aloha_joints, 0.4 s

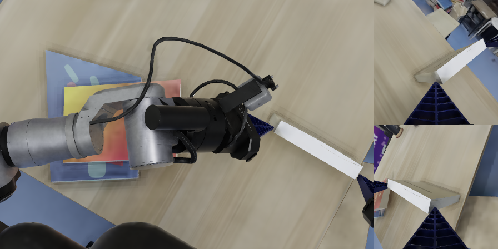R joints -12 -65 23 -95 -108 41 -114, 389 -237 120, 45 63 -63, 38 -77 -51, 0. L joints -25 27 -40 -109 29 52 66, 390 -50 123, 48 -61 -63, -59 -76 29, 0. Camera 159 -9 1161, 16 9 -98, 49 -87 0
[-0.443, 0.473, -0.699, -1.905, 0.508, 0.909, 1.153, 0.00, -0.210, -1.137, 0.408, -1.664, -1.877, 0.715, -1.987, 0.00]

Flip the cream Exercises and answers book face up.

[-0.263, 0.450, -0.750, -2.047, 0.365, 0.913, 1.133, 0.00, 0.006, -1.165, 0.353, -1.820, -1.897, 0.635, -2.056, 0.00]
